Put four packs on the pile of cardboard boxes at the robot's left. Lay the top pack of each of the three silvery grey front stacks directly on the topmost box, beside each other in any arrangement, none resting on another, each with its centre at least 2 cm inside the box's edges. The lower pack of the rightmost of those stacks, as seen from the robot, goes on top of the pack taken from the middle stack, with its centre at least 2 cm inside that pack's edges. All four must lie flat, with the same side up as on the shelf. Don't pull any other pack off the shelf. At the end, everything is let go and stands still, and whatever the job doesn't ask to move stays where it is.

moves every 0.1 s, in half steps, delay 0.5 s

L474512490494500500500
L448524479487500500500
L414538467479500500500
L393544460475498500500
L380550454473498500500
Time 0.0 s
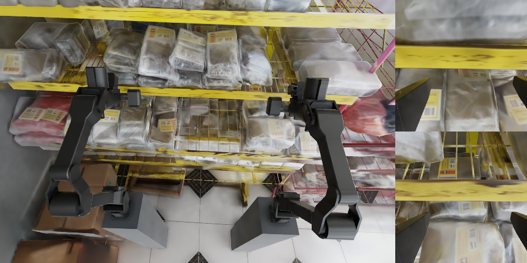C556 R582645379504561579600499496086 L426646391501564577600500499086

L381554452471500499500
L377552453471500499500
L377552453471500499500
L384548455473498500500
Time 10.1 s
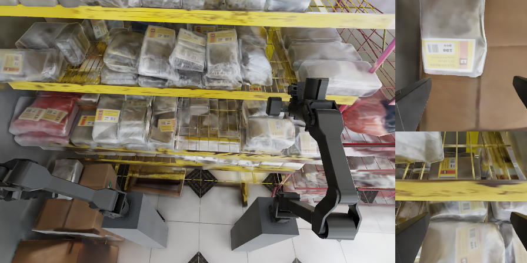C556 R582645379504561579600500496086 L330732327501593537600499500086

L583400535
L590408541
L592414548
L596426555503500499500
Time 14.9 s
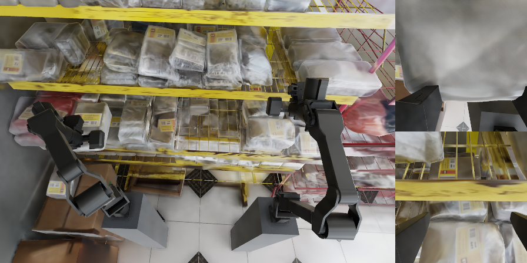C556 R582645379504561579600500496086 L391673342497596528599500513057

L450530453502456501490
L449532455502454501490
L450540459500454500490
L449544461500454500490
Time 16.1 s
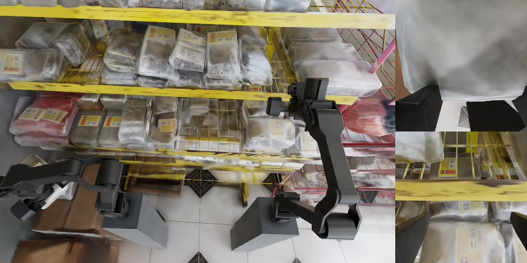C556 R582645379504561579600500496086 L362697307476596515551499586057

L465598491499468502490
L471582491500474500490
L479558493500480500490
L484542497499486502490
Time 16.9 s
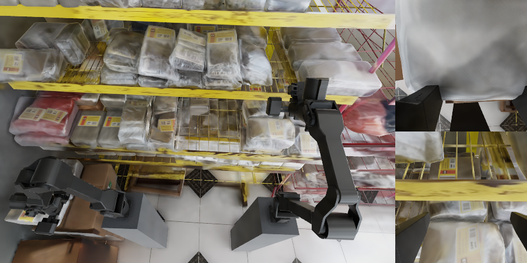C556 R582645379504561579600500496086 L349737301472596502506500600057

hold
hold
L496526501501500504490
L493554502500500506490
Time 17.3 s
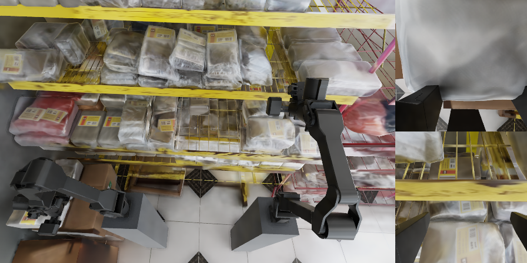C556 R582645379504561579600500496086 L347741301472596500501500600057

L491578501501498509490
L489586501501498511490
L494580500499500508490
L496572501
L496556501501500503490
L498546499
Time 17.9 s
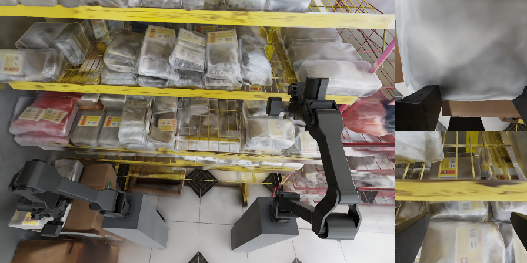C556 R582645379504561579600500496086 L346748301469595500501500600057

L498524499501500503530
L500508500500498500530
L502502501501498498527
L504502501501500498506
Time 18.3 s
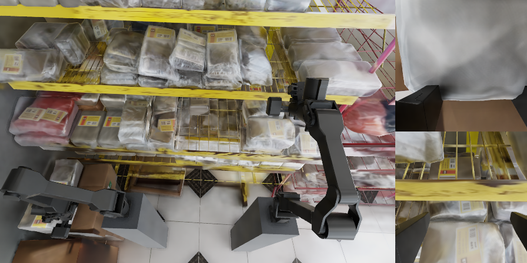C556 R582645379504561579600500496086 L345763301465594500501500600057

hold
hold
hold
hold
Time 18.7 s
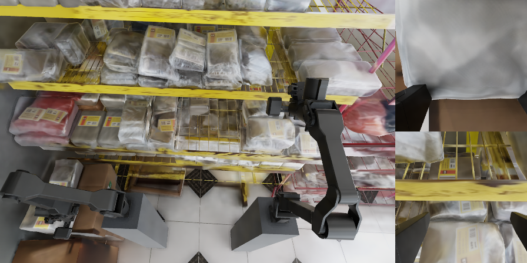C556 R582645379504561579600500496086 L344767301463593501501500600084

hold
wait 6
L508474501
L515446498
L527414502499502502500
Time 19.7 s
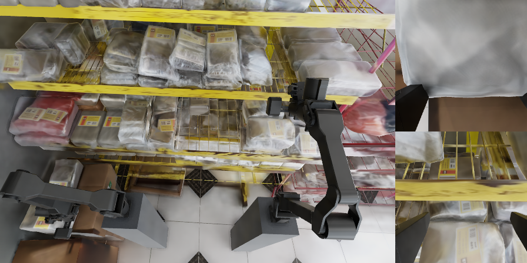C556 R582645379504561579600500496086 L345767301464593500500500600086

L534394505500506500500
L545386516500520500500
L555388524498530499500
L560394536500540500500
L559400540500546500500
L562406543500548500500
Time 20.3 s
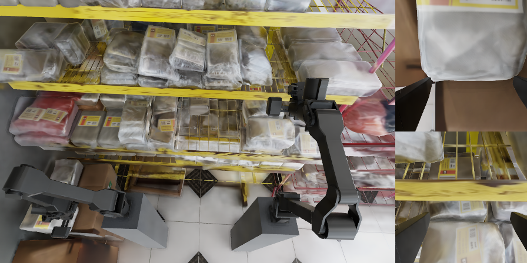C556 R582645379504561579600500496086 L348755301463593501501500600086

L562406543500548500500
L560404542500548500500
L560404542500548500500
L562406543500548500500
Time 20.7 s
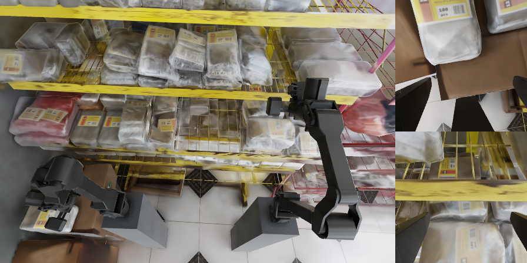C556 R582645379504561579600500496086 L359732307465593508523500597086

L563406545500546500500
L570410551500548500500
L574414557501548503500
L578420565501548503500
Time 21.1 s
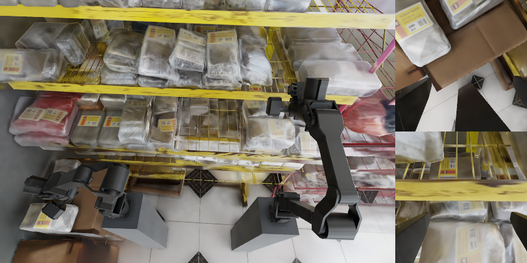C556 R582645379504561579600500496086 L371713316470593520554500584086

L583424570502546501500
L587434576502544501500
L592440581502544501500
L594450588502542501500
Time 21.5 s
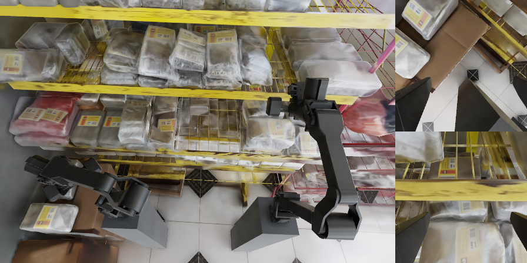C556 R582645379504561579600500496086 L384695326478593529579500561086

L595456591502540501500
L588464587502536501500
L578466579504532501500
L555474557504524501500
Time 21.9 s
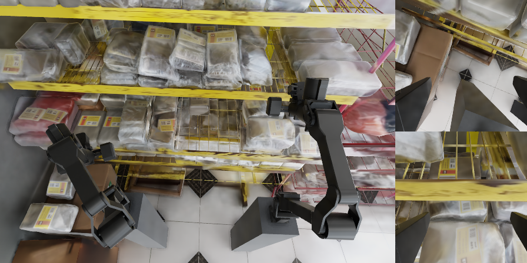C556 R582645379504561579600500496086 L404679343490593536596500528086

L540482540502516501500
L519490521500506500500
L506498506
hold
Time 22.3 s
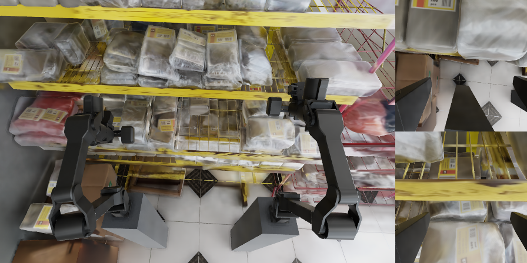C556 R582645379504561579600500496086 L422672360499592539600500502086

hold
hold
hold
L499524504496500499500
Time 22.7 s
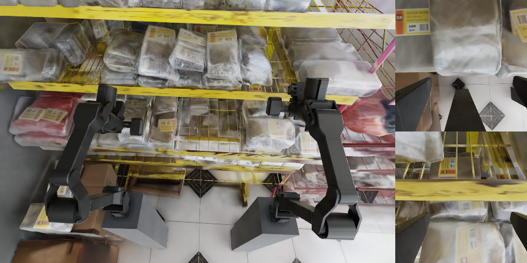C556 R582645379504561579600500496086 L427669365501592539600500495086

L501552504492500498500
L501576504490500499500
L501586504487500500500
L500582513487500500500
L500576519489498501500
L502548526494500500500
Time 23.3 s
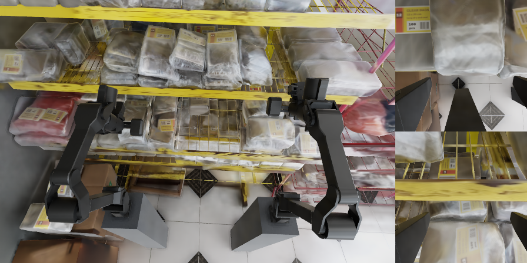C556 R582645379504561579600500496086 L427674365501593537600500497086

L503526530
L502508520500500500460
L500502506500500500460
L497498501500500500460
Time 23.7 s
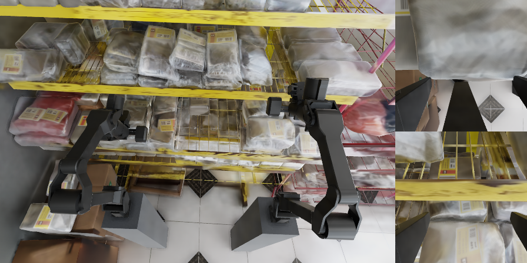C556 R582645379504561579600500496086 L427690367501596529600500496086

L501498503500500500460
L501498503500500500460
L500500500500500500460
L500498500500500500460
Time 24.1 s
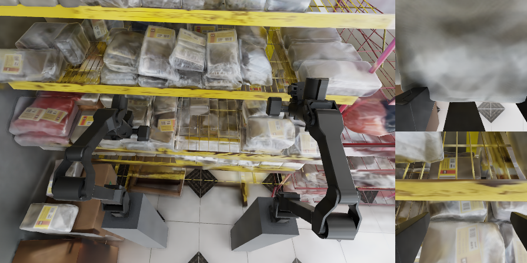C556 R582645379504561579600500496086 L427694371501596528600500497061

hold
hold
hold
hold
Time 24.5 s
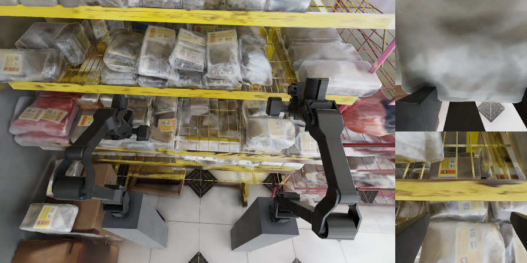C556 R582645379504561579600500496086 L427694371501596527600500497058

hold
hold
L499478496502500501490
L499454489
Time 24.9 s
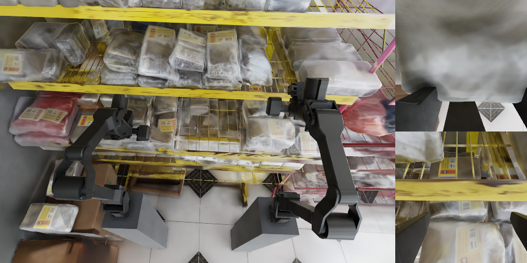C556 R582645379504561579600500496086 L427694371501596527600500497058

L499428483504500499490
L496414478
L483418455506496500490
L471428432504494499490
L454456408502492501490
L441478395502490501490
L428498395502490501490
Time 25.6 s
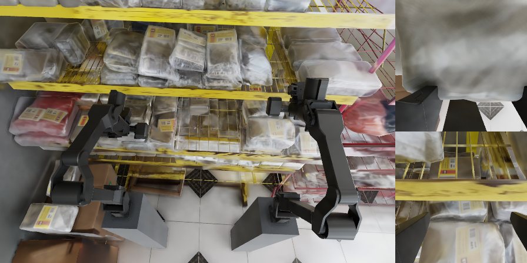C556 R582645379504561579600500496086 L427682368501596528600500497057

L423506400500490500490
L414512408500492500490
L408516414502494501490
L403522421
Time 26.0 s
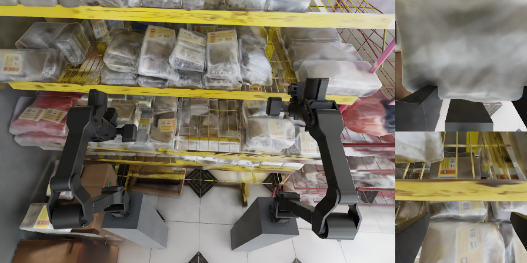C556 R582645379504561579600500496086 L418671351499595530600500503057

L400524426502496501490
L400534431
L399542435
L412572453
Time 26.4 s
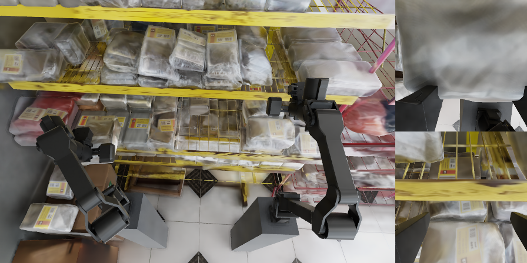C556 R582645379504561579600500496086 L401673331497595531600500510057

L424594470500502500490
L444612491501504498490
L460620502502508501490
L469626511502508501490
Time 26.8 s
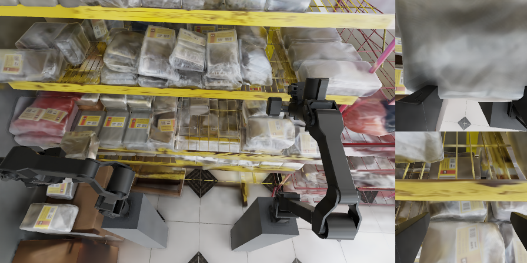C556 R582645379504561579600500496086 L381680317498595531599499511057

L469624513500508500490
L469620513500508500490
L471616512501508498490
L476600509
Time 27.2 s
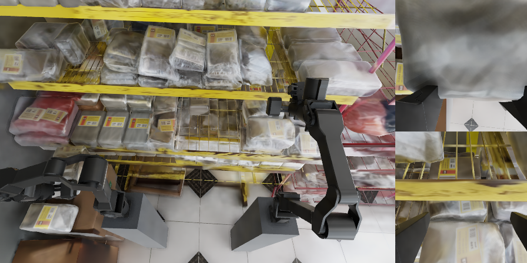C556 R582645379504561579600500496086 L369698313499595531600499509057

L480582510502504501490
L485558508
L490542505500504500490
L497520503
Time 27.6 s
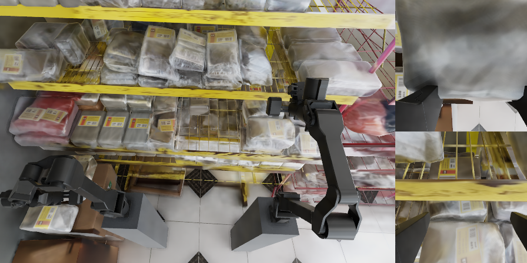C556 R582645379504561579600500496086 L363726315501595531600498503057

L499506504
hold
hold
hold
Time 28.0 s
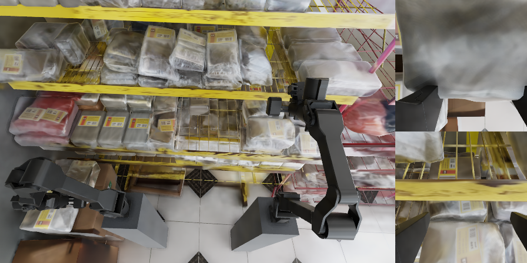C556 R582645379504561579600500496086 L359739317501595531600499501057

L490512524494500500490
L481524548487500500490
L476538557483498501490
L475548553481498500490
L485554533487498500490
L493552515
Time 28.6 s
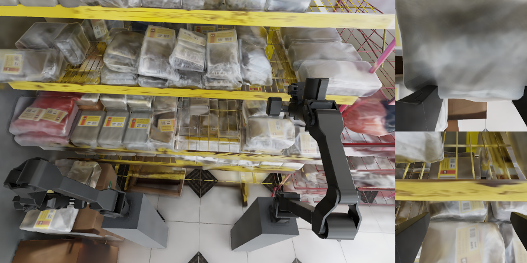C556 R582645379504561579600500496086 L359741318502595530600498499057

L499552502
L498548499
L498546499
L503550499
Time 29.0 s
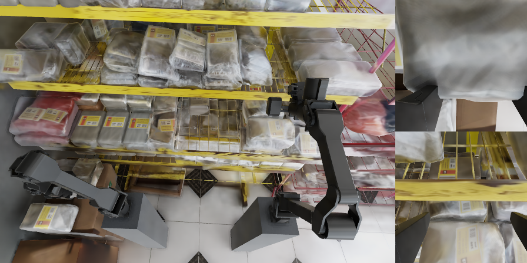C556 R582645379504561579600500496086 L355750328502598519600498500057

L503548497
L503544499
L504526499498502499529
L503508499498502499529
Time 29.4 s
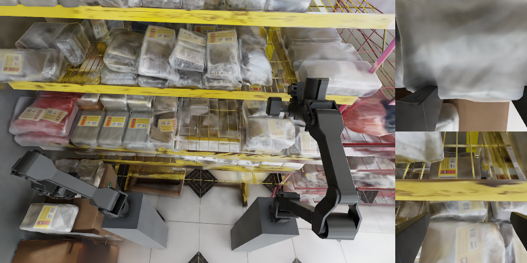C556 R582645379504561579600500496086 L354760329501598520600499500057

L501502498500500500527
L501500498500500500506
hold
L503502499
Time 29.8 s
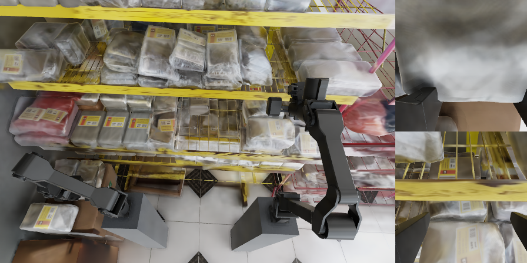C556 R582645379504561579600500496086 L354768329501598520600499500059

hold
hold
hold
hold
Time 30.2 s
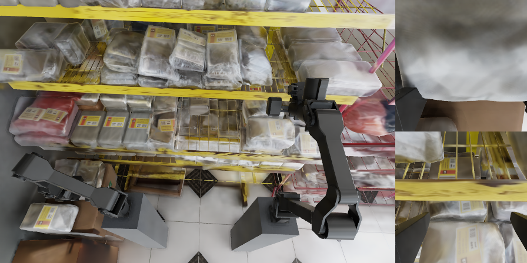C556 R582645379504561579600500496086 L355768329501598519600499500086

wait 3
L501472492
L500444481
L503408478
L512388476
L531378489504500501500
L550378501506500500500
L566380517509500499500
